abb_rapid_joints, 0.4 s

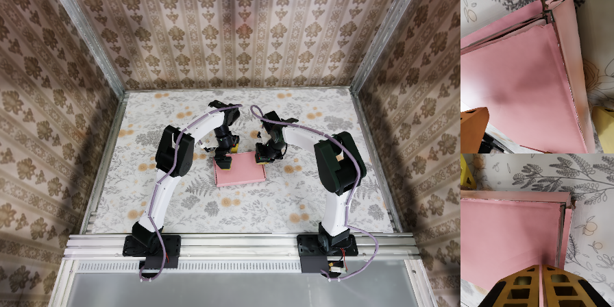R joints 26 110 73 -44 -20 19, 318 -90 42, -2 36 -93, 13 -92 -36, 0. L joints -32 140 118 -79 21 -108, 333 26 34, -34 -21 -91, 93 -25 -29, 91. Camera -169 0 946, 50 3 -86, 0 -100 -3
T_ROB_R: MoveAbsJ [25.8,110.3,73.2,-43.8,-19.8,18.8], vmax, fine, tool0;
T_ROB_R: g_MoveTo 0.0;
T_ROB_L: MoveAbsJ [-31.9,139.6,118.4,-78.9,21.3,-107.6], vmax, fine, tool0;
T_ROB_L: g_MoveTo 91.5;

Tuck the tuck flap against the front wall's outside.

T_ROB_R: MoveAbsJ [25.9,111.3,73.8,-44.4,-19.4,18.9], vmax, fine, tool0;
T_ROB_L: MoveAbsJ [-32.6,138.1,115.9,-78.0,21.5,-108.7], vmax, fine, tool0;
T_ROB_L: g_MoveTo 91.6;
